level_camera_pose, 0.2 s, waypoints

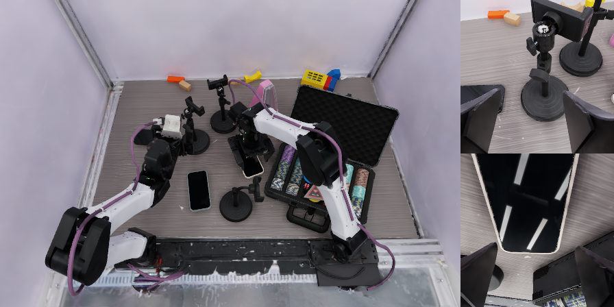R 56 925 492, -2 100 6, 94 0 35, 86. L -192 788 531, 13 16 98, 99 6 -14, 69. Camera 965, -3 87 50, 100 3 0
R514731373498600506594500535086 L452697383513516598599506486069

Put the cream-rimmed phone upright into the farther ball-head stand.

R514730373497600504594501535086 L452687387546524585587505451070
